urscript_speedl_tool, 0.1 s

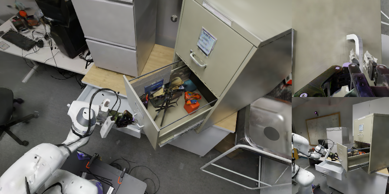R -69 877 394, 87 49 0, -47 84 -26, 12. Camera 1102, -1 84 54, 100 1 0

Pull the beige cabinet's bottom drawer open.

speedl(in_tool([0.000, -0.005, -0.004, 0.00, 0.00, 0.00]), a=5)
rq_move(152)
